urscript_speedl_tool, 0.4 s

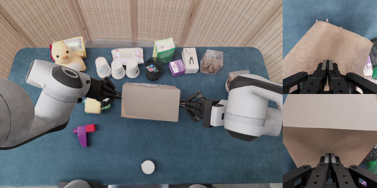R 179 699 227, -69 61 38, 3 -51 86, 1. L -91 692 259, 69 72 4, 0 -5 100, 1. Camera 848, 1 93 36, 100 -1 0

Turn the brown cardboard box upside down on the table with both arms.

speedl(in_tool([-0.046, -0.027, 0.058, 0.24, -0.02, 0.23]), a=5) # right
rq_move(255) # right
speedl(in_tool([0.068, 0.013, 0.048, 0.23, 0.02, -0.25]), a=5) # left
rq_move(255) # left
